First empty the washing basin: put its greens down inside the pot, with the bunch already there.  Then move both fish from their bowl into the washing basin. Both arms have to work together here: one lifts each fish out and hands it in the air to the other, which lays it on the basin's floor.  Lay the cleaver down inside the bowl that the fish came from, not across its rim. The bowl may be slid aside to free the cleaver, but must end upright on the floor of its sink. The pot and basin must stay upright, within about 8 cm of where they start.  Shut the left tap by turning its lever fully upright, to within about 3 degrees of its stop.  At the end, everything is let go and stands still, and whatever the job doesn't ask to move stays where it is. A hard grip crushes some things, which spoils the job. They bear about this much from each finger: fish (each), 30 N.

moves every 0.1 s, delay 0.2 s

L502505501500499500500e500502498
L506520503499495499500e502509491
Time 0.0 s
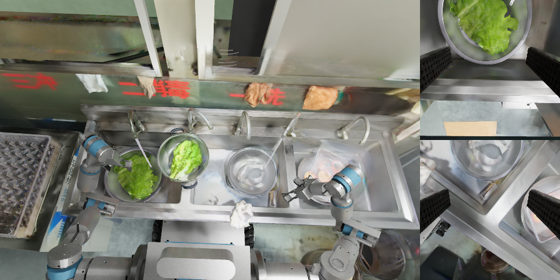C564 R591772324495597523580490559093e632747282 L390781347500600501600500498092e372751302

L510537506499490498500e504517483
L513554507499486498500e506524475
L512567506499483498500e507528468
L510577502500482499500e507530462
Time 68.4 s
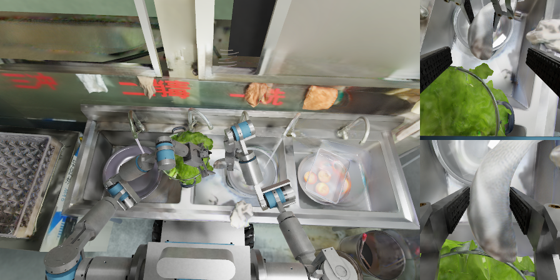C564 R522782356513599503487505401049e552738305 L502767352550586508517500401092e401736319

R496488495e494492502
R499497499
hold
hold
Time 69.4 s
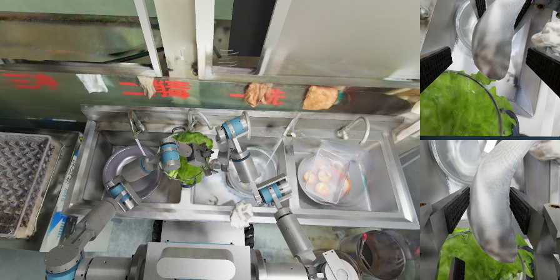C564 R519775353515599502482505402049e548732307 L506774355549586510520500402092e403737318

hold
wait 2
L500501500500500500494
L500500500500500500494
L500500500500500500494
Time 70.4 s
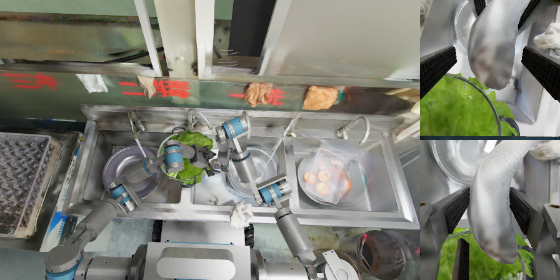C564 R519775353515599502482505402049e548732307 L507775354550586510520500402076e403738317

L500500500500500500488
L500500500500500500488
L500500500500500500488
L500500500500500500488
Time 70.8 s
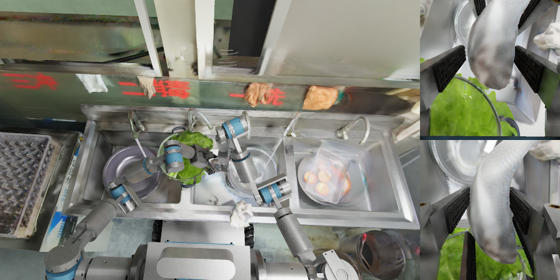C564 R519775353515599502482505402049e548732307 L507775354550586510520500402060e403738317

L500500500500500500488
L500500500500500500488
L500500500500500500488
L500500499500500500494
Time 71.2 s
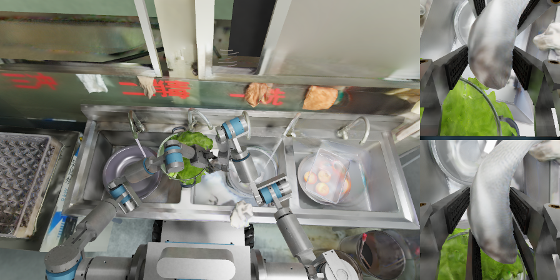C564 R519775353515599502482505402049e548732307 L507775354550586510520500402050e403738317

L500500500500500500494
L500500500500500500494
L500500500500500500504
hold
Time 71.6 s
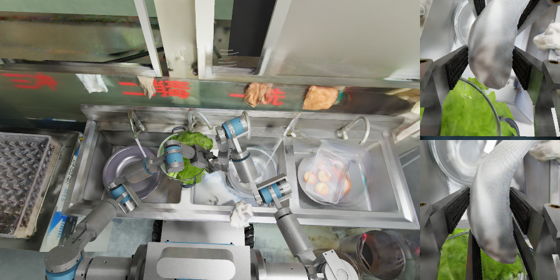C564 R519775353515599502482505402049e548732307 L507775354550586510520500402050e403738317

hold
R500500500500500500519 L500500500500500500490
R500500500500500500519
R500500500500500500514
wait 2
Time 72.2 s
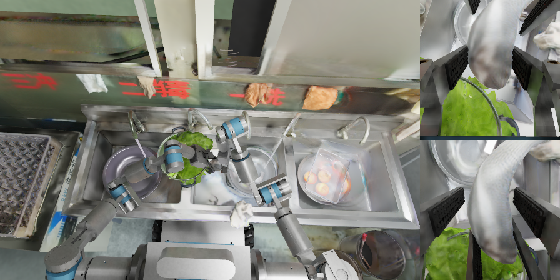C564 R519775353515599502482505402066e548732307 L507776354549586510521500402050e403738317

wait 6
R506493500e501497502
R516478500e503491506
R518475500499500500500e503489507
R510487501e502493504
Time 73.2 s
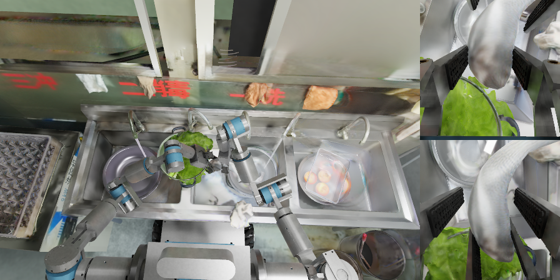C564 R521771352515599502483505402066e548731307 L507776354549586510521500402050e403738317

R502497500
hold
hold
hold
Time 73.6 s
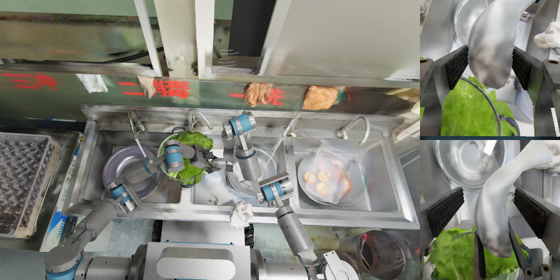C564 R524767352515599502483504402066e548729309 L507776354549586510521500402050e402738317

L491503502499501502490e498498501
L466509506495502507490e491494504
L436513506490504511490e483489507
L415506502486507511490e475485509
L407494492481510508490e472481509
L411478481479513503490e472478508
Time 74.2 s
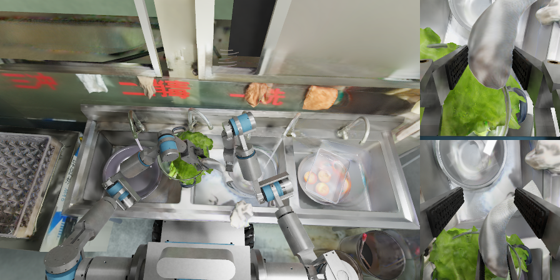C564 R524767352515599502483504402066e548729309 L483780356537593495513489401050e397734319

L422465474481515497490e472479507
L436459473484515492490e475481504
L453462478488512490490e481485503
L472474486493507493490e488491501
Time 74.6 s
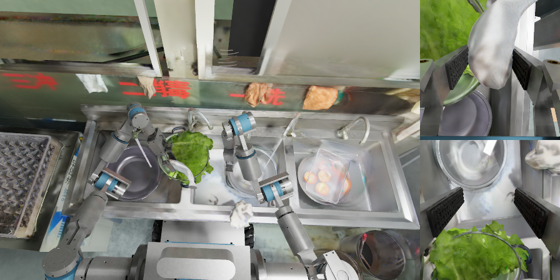C564 R524767352515599502483504402066e548729309 L449768347534586462491463408050e387727322

L490489495498503497490e495496501
L498498499
hold
hold
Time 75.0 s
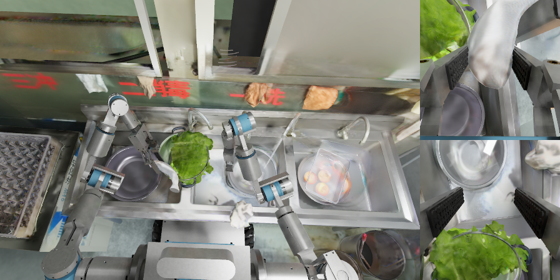C564 R524767352515599502483504402066e548729309 L442761344536582455483458411050e382724323

hold
L498504501499499499490e498504498
L490515504499496495490e491515492
L477531507498492491490e482530481
L462547507498488490490e475541471
L448559504499485490490e471547461
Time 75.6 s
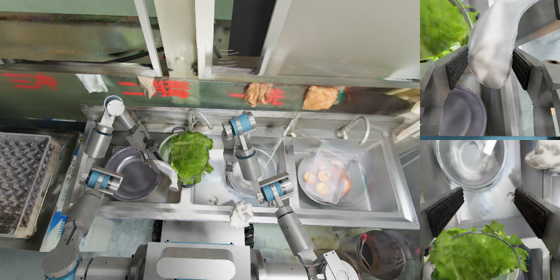C564 R524767352515599502483504402066e548729309 L438767346545578457484459410050e378730318

L433569497500483492490e469547452
L421573487500481496490e468543445
L414572476501482500490e470536443
L414565468501484504490e473528444
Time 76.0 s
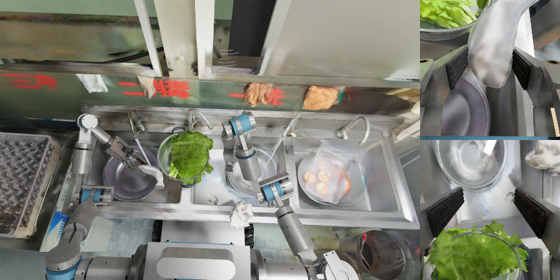C564 R524767352515599502483504402066e548729309 L411794347563572470501461408050e366748301

L421552464500486506490e478520451
L437537467501490505490e484512462
L462521478500494503490e490506477
L486508491e496502492
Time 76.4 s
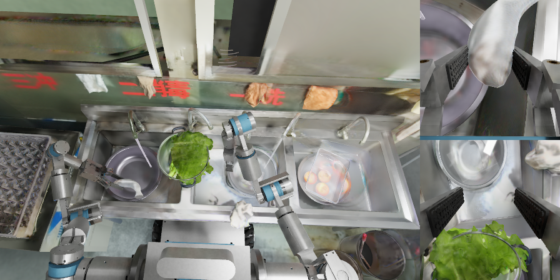C564 R524767352515599502483504402066e548729309 L378817334563576484521463409050e356757283

L498501499
hold
hold
hold
